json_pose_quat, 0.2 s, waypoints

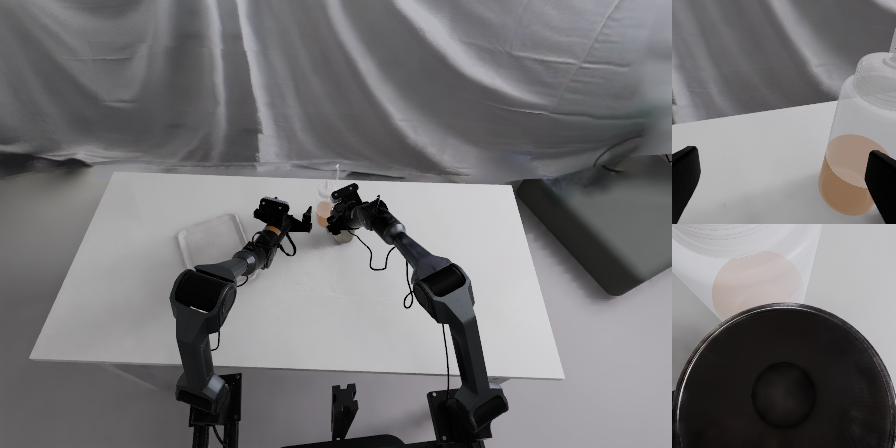R 498 6 95, 46 28 -84, 51 -86 -1, 83. L 502 160 142, 91 -24 -33, -25 -97 0, 99. Camera -126 15 1033, 54 2 -84, 5 -100 1
{"right": {"position": [0.498, 0.006, 0.095], "rotation": [0.079, -0.925, -0.254, -0.272], "gripper": 0.083}, "left": {"position": [0.502, 0.160, 0.142], "rotation": [0.074, 0.809, -0.103, 0.574], "gripper": 0.099}}

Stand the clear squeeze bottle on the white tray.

{"right": {"position": [0.497, 0.005, 0.104], "gripper": 0.043}, "left": {"rotation": [0.075, 0.808, -0.103, 0.575]}}
